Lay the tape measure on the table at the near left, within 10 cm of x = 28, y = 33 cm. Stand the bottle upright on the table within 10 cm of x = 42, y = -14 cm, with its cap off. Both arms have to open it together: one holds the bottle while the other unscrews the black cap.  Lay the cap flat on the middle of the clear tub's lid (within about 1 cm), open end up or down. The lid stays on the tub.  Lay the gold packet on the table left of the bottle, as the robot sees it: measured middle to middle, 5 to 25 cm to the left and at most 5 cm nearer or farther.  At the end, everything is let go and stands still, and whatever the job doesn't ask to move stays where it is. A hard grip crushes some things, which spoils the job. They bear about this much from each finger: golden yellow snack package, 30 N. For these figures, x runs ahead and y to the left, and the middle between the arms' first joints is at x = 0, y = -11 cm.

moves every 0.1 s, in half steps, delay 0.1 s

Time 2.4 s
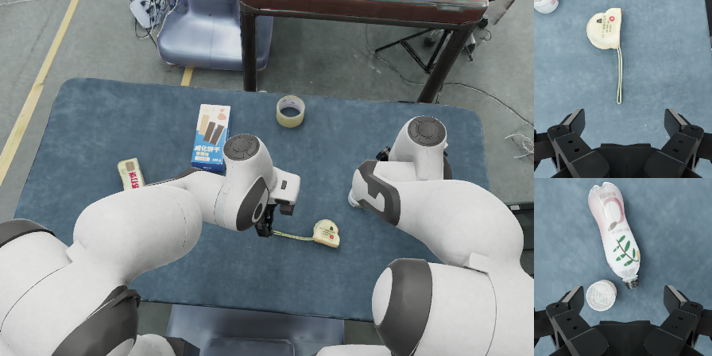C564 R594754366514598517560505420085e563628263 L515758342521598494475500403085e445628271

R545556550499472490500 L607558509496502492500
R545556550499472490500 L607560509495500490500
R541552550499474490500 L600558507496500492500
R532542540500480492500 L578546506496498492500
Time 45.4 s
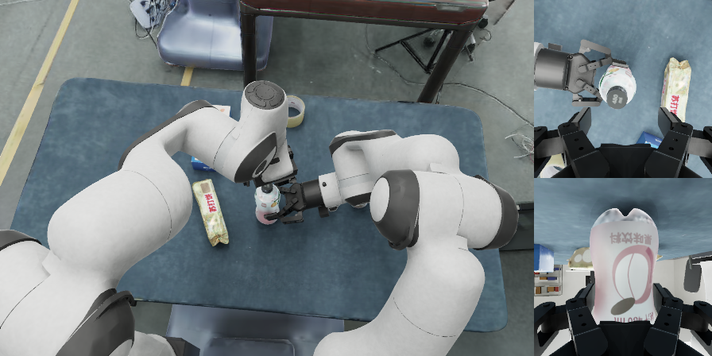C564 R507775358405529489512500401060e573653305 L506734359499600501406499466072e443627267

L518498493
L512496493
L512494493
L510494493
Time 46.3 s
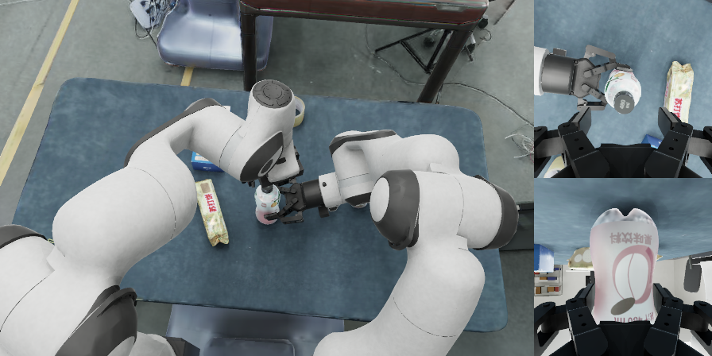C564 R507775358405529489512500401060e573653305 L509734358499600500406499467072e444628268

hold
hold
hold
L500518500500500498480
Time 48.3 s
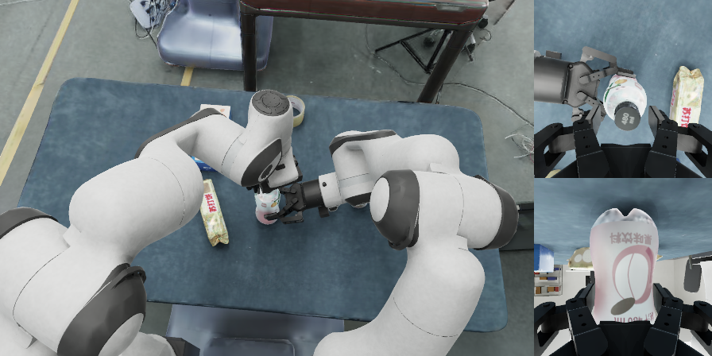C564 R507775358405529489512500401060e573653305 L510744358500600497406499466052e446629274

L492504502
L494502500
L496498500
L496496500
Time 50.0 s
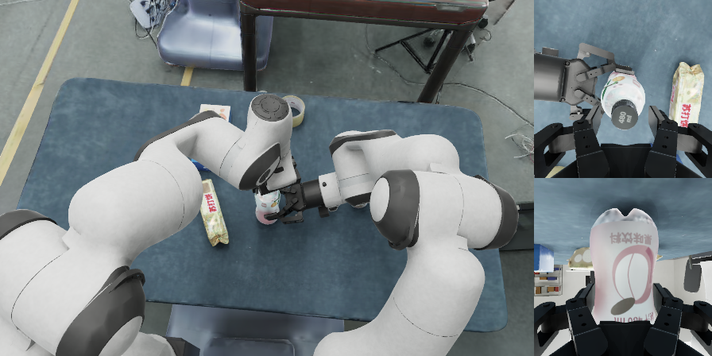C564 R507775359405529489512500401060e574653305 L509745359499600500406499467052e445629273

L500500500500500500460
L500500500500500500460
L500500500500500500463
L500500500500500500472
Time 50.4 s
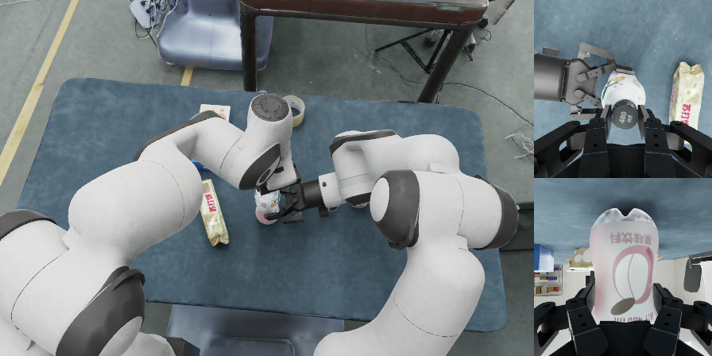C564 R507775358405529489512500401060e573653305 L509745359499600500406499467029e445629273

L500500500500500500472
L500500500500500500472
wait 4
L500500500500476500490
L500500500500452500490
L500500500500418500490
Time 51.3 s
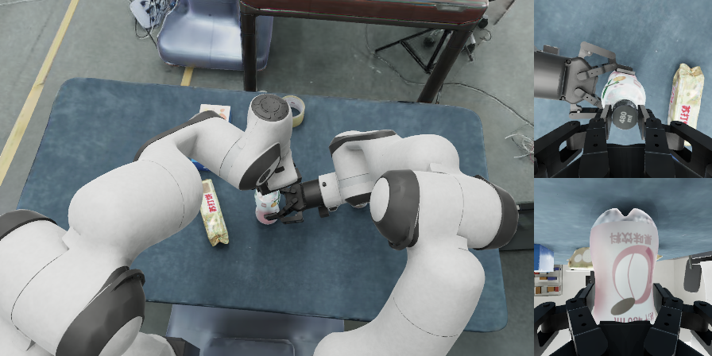C564 R507775358405529489512500401060e573653305 L509745359499600500408499461029e445629273

L500500500500394500490
L500500500500380500490
L500500500500374500490
L500500500500382500490
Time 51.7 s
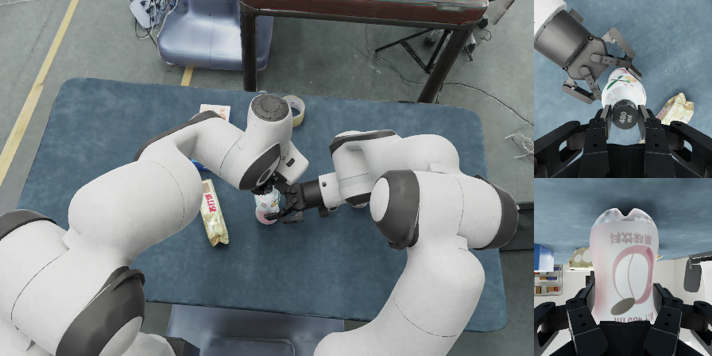C564 R507775358405529489512500401060e573653305 L509745359500600500442500419029e445629273

L500498500500392500490
L500498500500412500490
L500496500500428500490
L500494498500438500490
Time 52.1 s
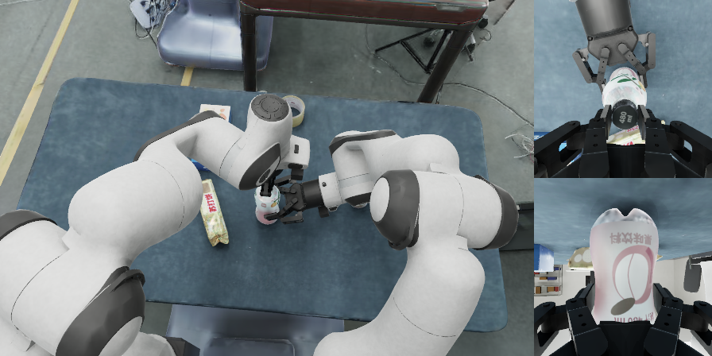C564 R507775358405529489512500401060e573653305 L509745359500600500494500400029e445629273

L500494498500442500490
L500494498498444500490
L500494498498444500490
L500492498498446500490
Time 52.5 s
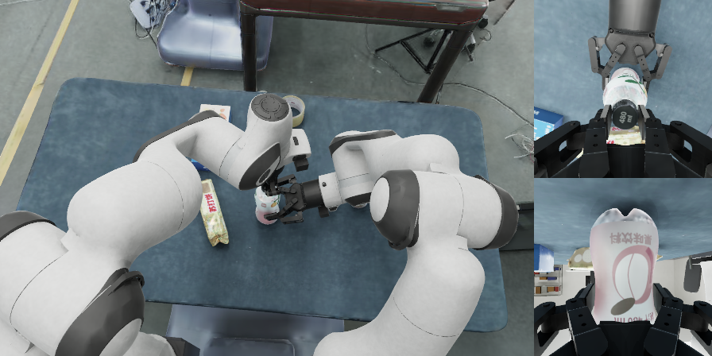C564 R507775358405529489512500401060e573653305 L509744359500600501525501403029e445628273

L500490498498446500490
L500486498498446500490
L500480498498446500490
L500474498498452500490
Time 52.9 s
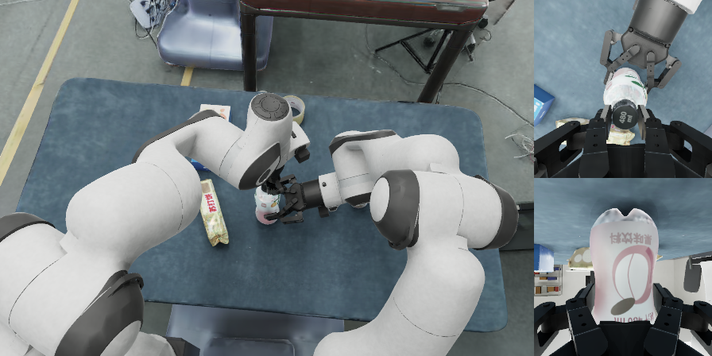C564 R507775358405529489512500401060e573653305 L509743359500600501555501416029e445628272

L502468498496460500490
L502462498496470498490
L502456498496478498490
L504466500496486498490
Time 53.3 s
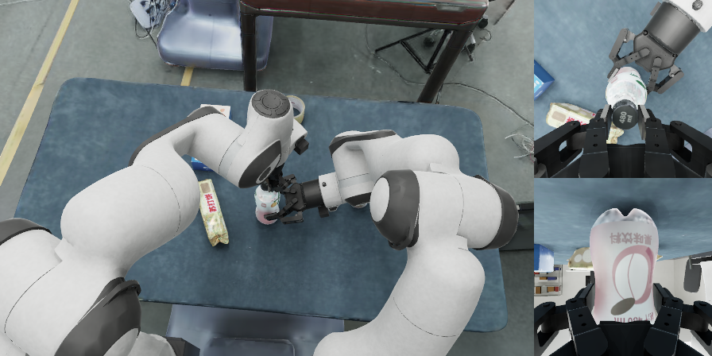C564 R507775358405529489512500401060e573653305 L508739359499600502568502427029e445628270

L508476498496492496490
L512488497496496496490
L512494495494498496490
L512496495494498496490
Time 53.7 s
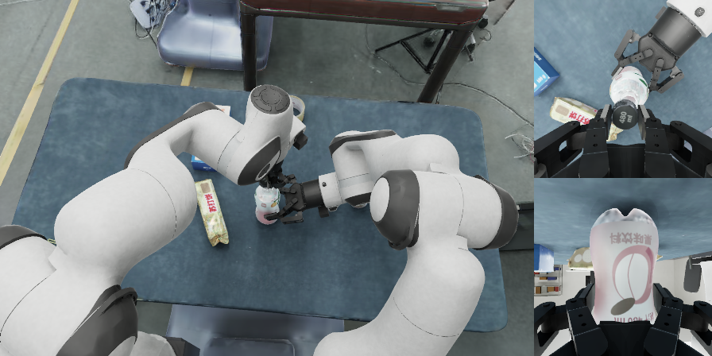C564 R507775358405529489512500401060e573653305 L508736359498600503571503429029e444628268

L512496495494498496490
L512496497494498496490
L510496501
L506500502
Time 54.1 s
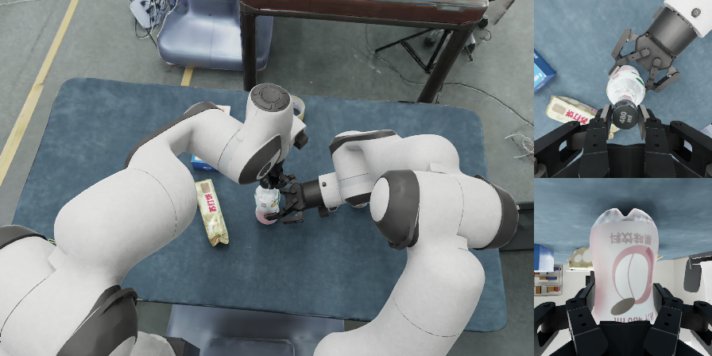C564 R507775358405529489512500401060e573653305 L509736358499600501572501430029e444628268

L504502504
L504506504
L502506502
L502506502
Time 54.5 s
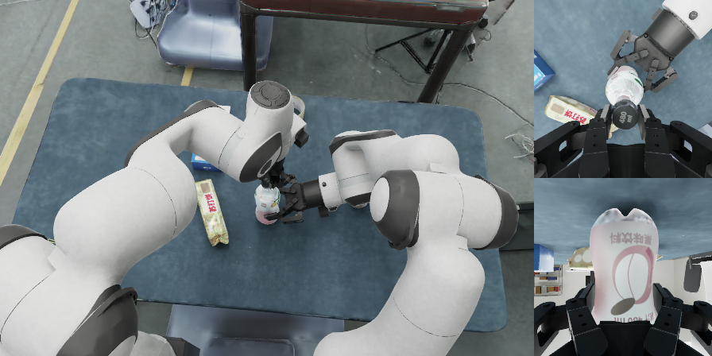C564 R507775358405529489512500401060e573653305 L509735358500600500572500431029e444628268

L502504502
hold
hold
hold
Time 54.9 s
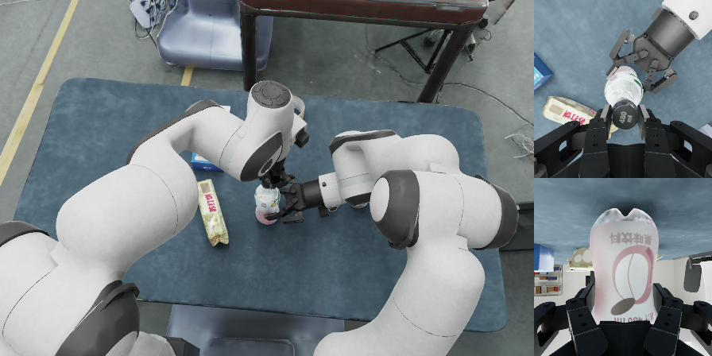C564 R507775358405529489512500401060e574653305 L509736359500600499572500431029e444628269

hold
hold
R500500500498500500525
R500500500498500500525
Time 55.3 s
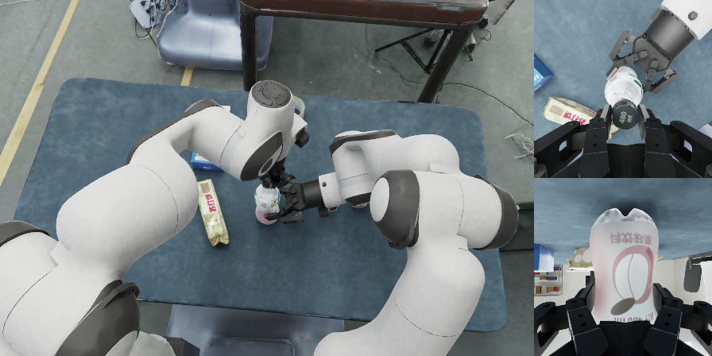C564 R507775358405529489512500401060e574653305 L509736359500600499571500430029e444628269

R500500500498500500525
R500498498498498500516
R498490498
R498486500
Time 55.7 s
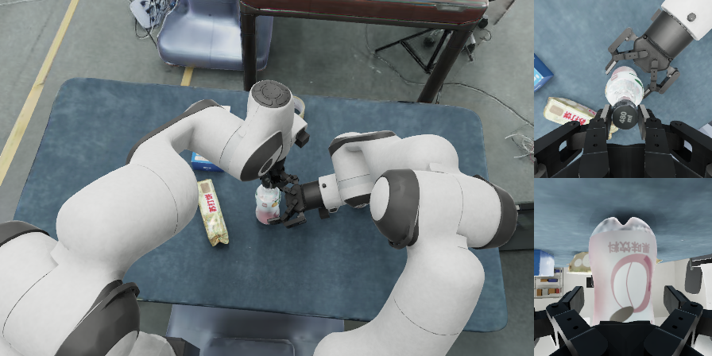C564 R507777358405530489511500401085e574654306 L509736359500600499571500430029e444628269

R498486500
R498486498
R498488496
R500492496
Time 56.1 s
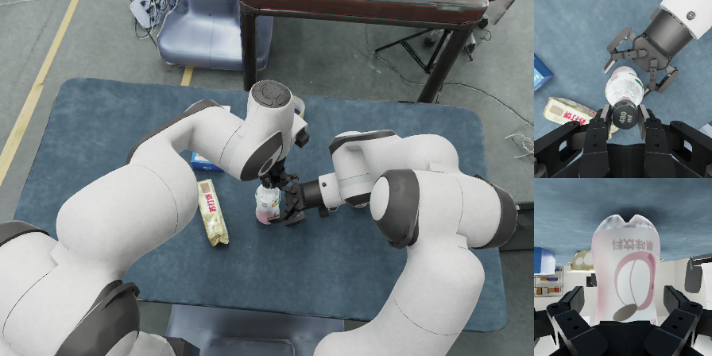C564 R507776359405530489511500401085e574654306 L509736359500600499571500430029e444628269

R500494494
R502496496
R526482499
R552468503
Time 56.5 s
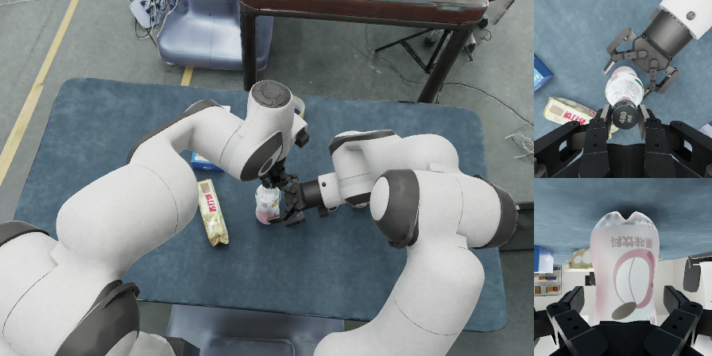C564 R507776358405529488513500401085e574654306 L509736359500600499571500430029e444628269

R577454508
R595446513
R601444513
R577458508
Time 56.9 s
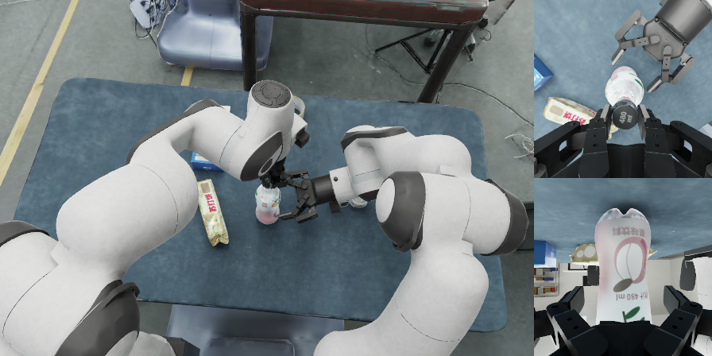C564 R516770360405530487514500401085e576651303 L509736359500600499571500430029e444628269

R574466504500506496500 L514498503
R574472498500506492500 L530496504
R584472496499506490500 L546496508
R570474496500506492500 L545498510
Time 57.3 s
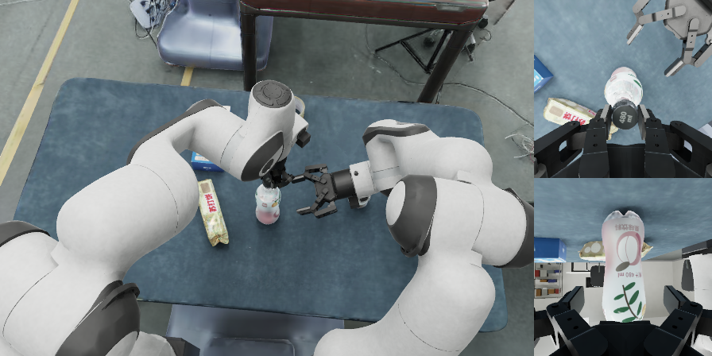C564 R528765361406532488512499401085e578648298 L511735359500600500571500429029e445628270

R576474494499506490500 L561504515
R582476492499508488500 L575510518
R590478489501508484500 L589512521
R574480490501508488500 L577514520
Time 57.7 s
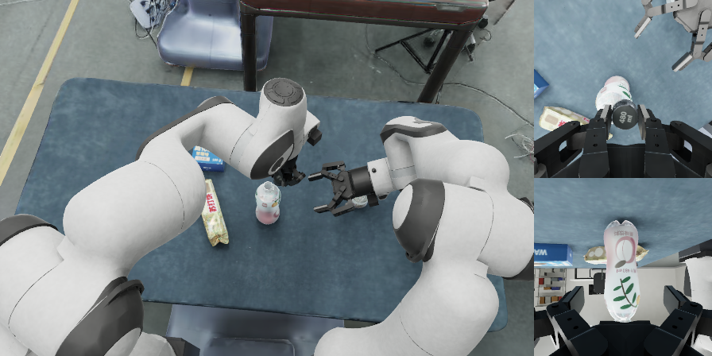C564 R540762361408537491510499400085e579645294 L518734359502600500570499429029e446629272

R576480490501508488500 L579522522498498506490
R579480488499508486500 L579528524500498506490
R587480486499510484500 L585530526500496506490
R571482488499508488500 L573528522500496506490
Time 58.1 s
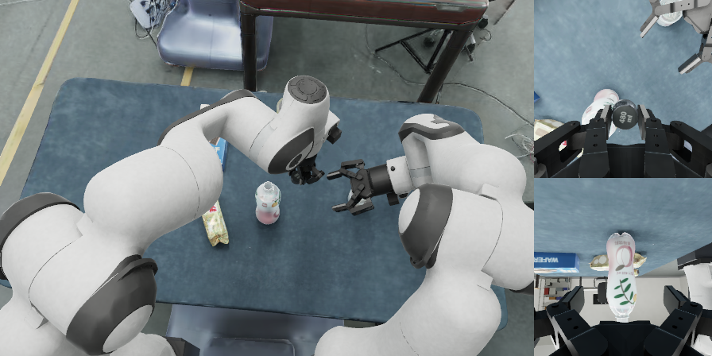C564 R552760360411544494506498400085e580642290 L529735361503600500570498429029e449631280

R576480490499508488500 L575534524500496506490
R580482490499508486500 L575540524500496506490
R588480490499508484500 L581544526500496506490
R572482492501508488500 L569540523500496506490
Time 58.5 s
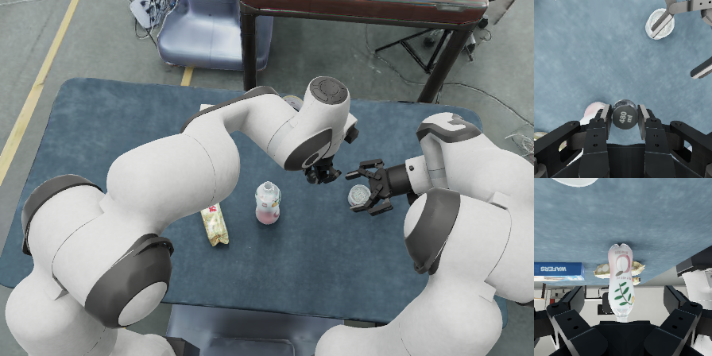C564 R563757359414551496503498400085e580640286 L539738363503600500570498429029e453634288

R576482494501508488500 L571544524500496506490
R580482492501508486500 L571548524500496508490
R590482491499508484500 L577552526502496508490
R574484494499508488500 L565546525502496508490
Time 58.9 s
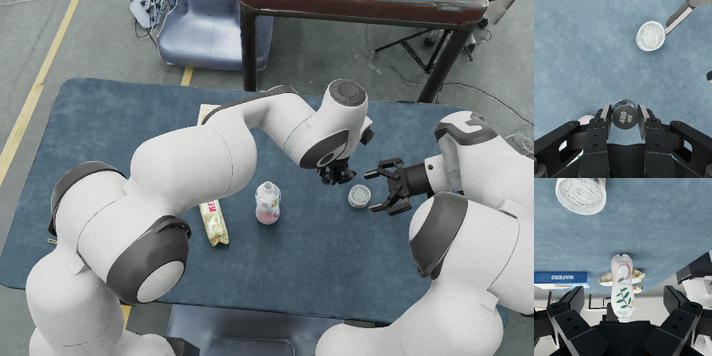C564 R575755358418557499500498400085e581638283 L548743364503600499570497428029e458639295

R576482496501508488500 L567550527502496508490
R580482494501508486500 L568554529502496508490
R590482491499508484500 L574556530504494508490
R574484494499508488500 L561550527504494508490
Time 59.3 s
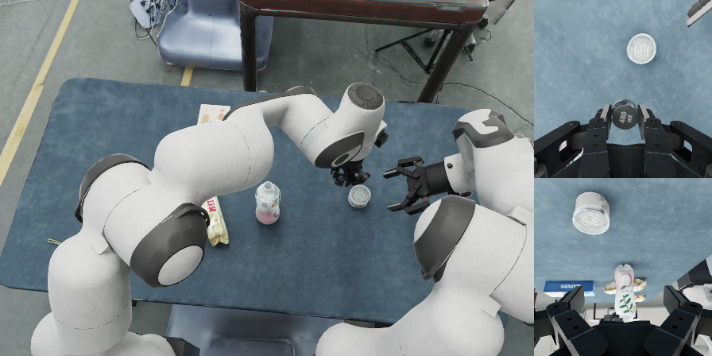C564 R587753358422563502496498400085e581638281 L558748365503600498570496428029e463645301

R576484494501508488500 L563556527504494508490
R580484494501508486500 L563562527504496508490
R586484494501508486500 L566564529504496508490
R574486494501508488500 L557560527506496508490
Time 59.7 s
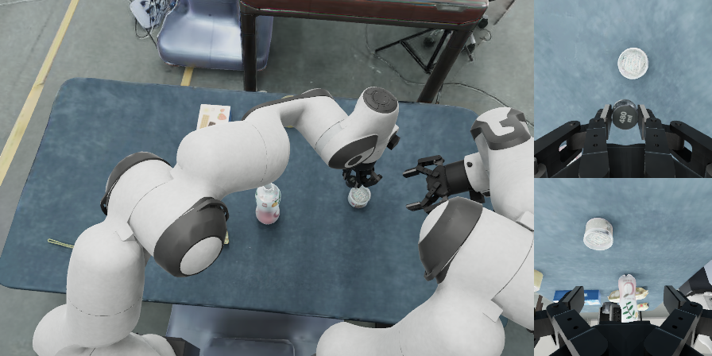C564 R599750357427569504493498400084e582637279 L566754367504600497570496428029e469652306

R568488495501508488500 L549560526506494508490
R558490495499506490500 L539558522506494508490
R550492495499506490500 L529552521506494508490
R544494498500504492500 L525548521506494508490
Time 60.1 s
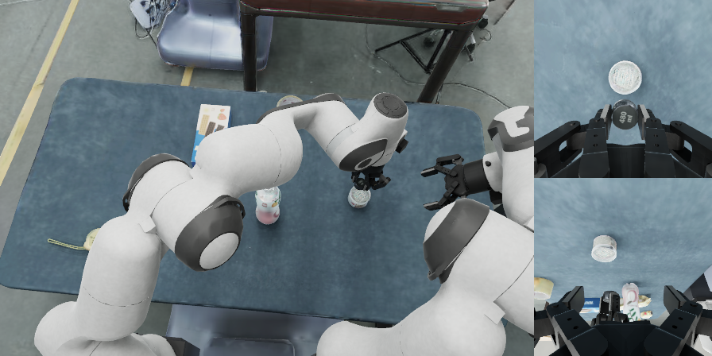C564 R609748356432573507489499401084e583637278 L573761368504600497570495428029e475659309

R538496498500504494500 L521542519506496508490
R532500496500504494500 L519536519508496508490
R528502497500504496500 L517534517508496508490
R526502497 L515532515508496508490
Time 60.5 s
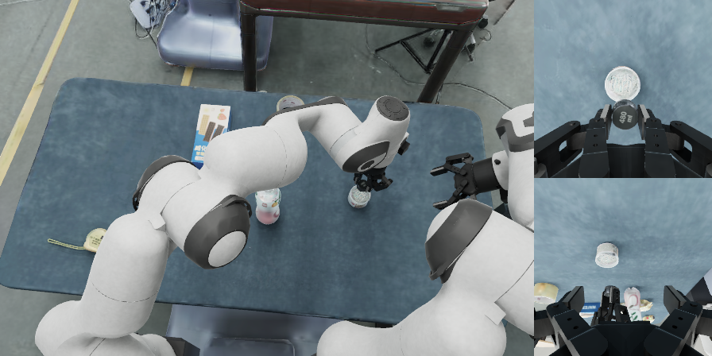C564 R614746356434575507488499401084e584637278 L575765369504600496570495428029e477663311

R526502497502504496500 L515532515508496508490
R526502497 L515532515508494508490
R522504497 L513530515508494508490
R518506499 L511526515508494508490
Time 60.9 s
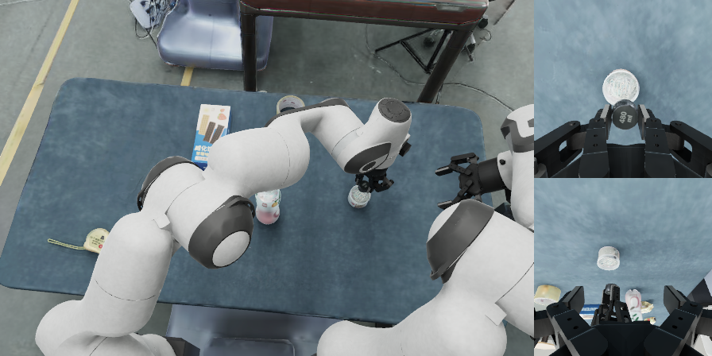C564 R617746356435576508487500401084e584637277 L577767369504600496570495428029e478664311

R512508499 L507522514508496508490
R510508499 L505520514508496508490
R508508500 L505518514508496508490
R508508500 L505518512508496508490
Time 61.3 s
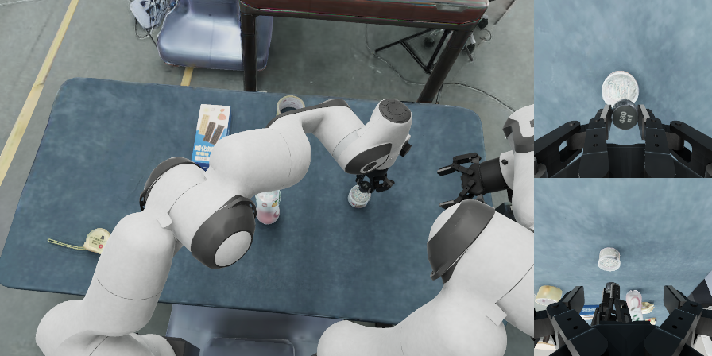C564 R617745356436576509486500401084e584637277 L577768369503600497570495429029e479666312

R508508500 L504516508506496508490
R506508500 L504512504504498506490
R504508500 L502506504
R502508502
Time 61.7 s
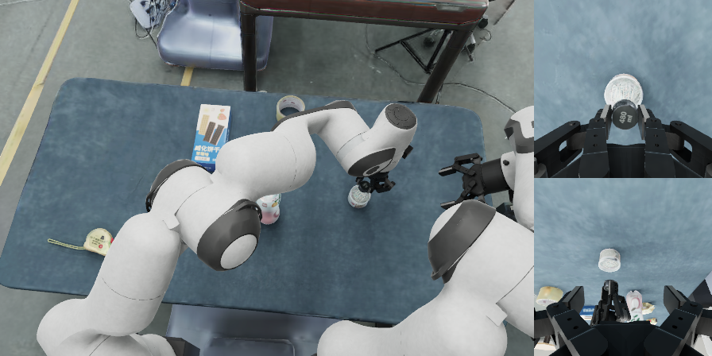C564 R618745356436576509486500401084e585637277 L578770370500600500571500430029e481667311

R500508502 L496496504
R500506502 L496496502
L496498498
L498498496
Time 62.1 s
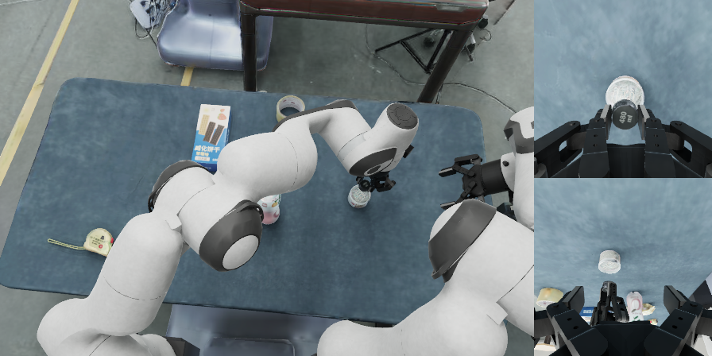C564 R619746356436576509485500401084e585637277 L578770371500600500571500430029e482668311

L498498496
L498498496
L498498496
L498498496
L498498496
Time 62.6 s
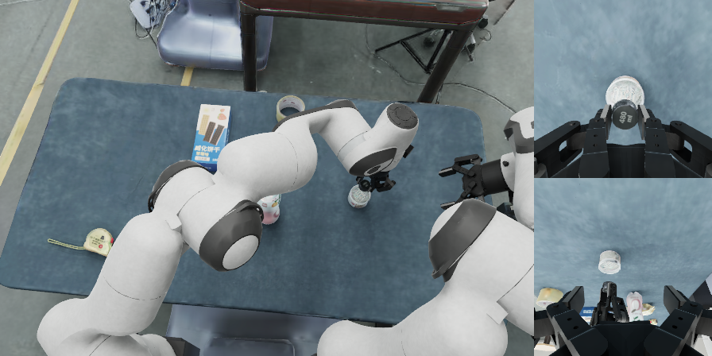C564 R619746356436576509486500401084e585637278 L578770371500600500571500430029e482668311

L498498496
L498498496
L498498496
L498498496
L498498496
L498498498
L496498498
hold
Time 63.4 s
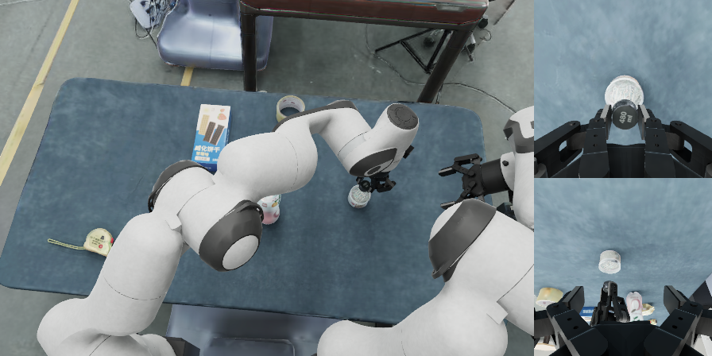C564 R619746356436576509486500401084e585637278 L578770371500600500571500430029e482668311

hold
hold
hold
hold
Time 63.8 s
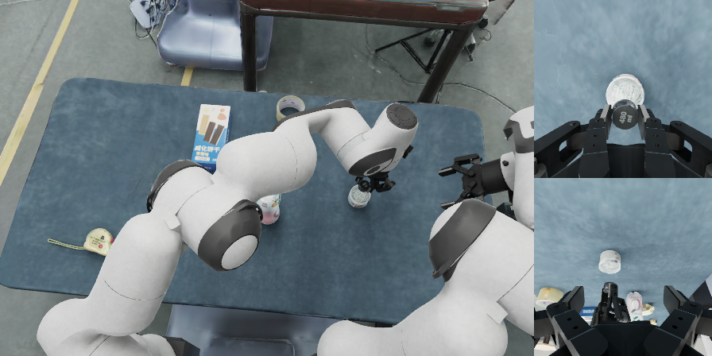C564 R619746356436576509486500401084e585637278 L577770371499600500571501430029e481668311

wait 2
L504520502
L504538502
L504540502
L506546506
L508548510
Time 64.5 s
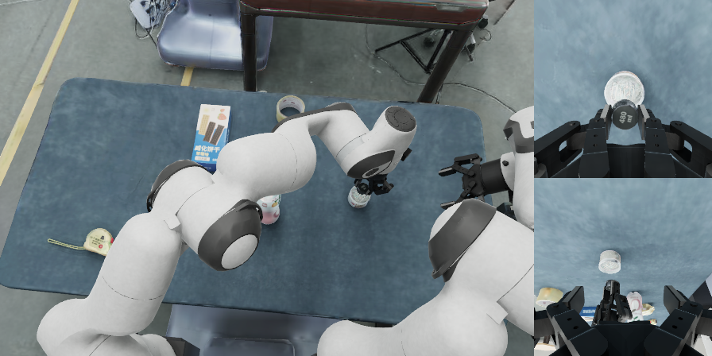C564 R619746356436576509486500401084e585637278 L577772369499600499571500430029e481668312

L509546514
L509542516
L509538516
L509532516
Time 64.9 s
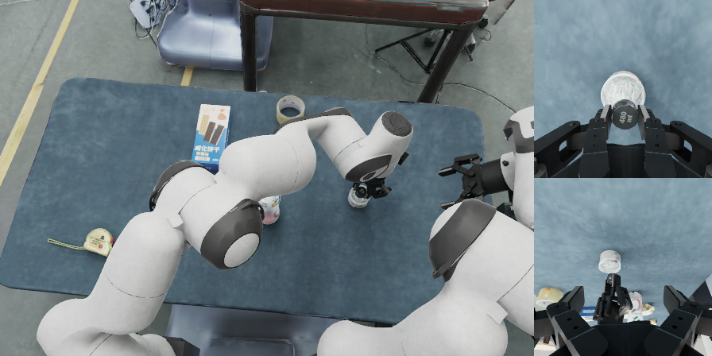C564 R619746356436576509486500401084e585637278 L577777369499600498571499430029e482670313

L511530515
L511530515
L511530515
L511526515
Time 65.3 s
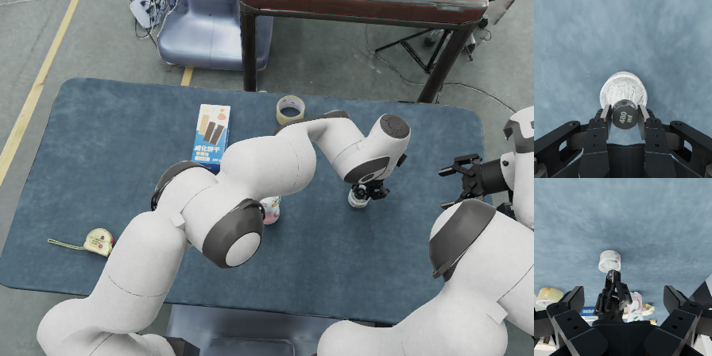C564 R619746356436576509486500401084e585637278 L577780369499600498571499430029e482671313

L511520515
L511516515
L511514515
L511512513
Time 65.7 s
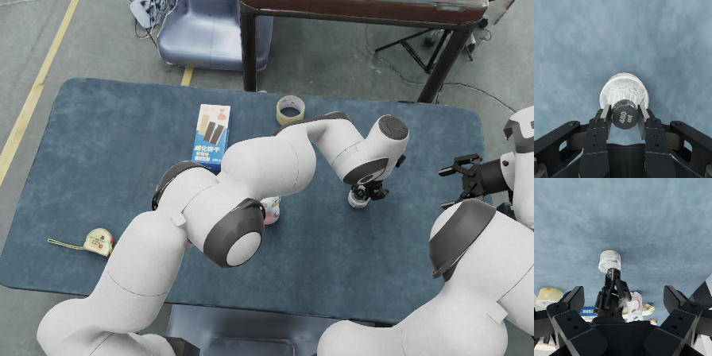C564 R619746356436576509486500401084e585637278 L577781370500600498571499430029e483672313

L510510509
L510506505
L508502504
L504498502
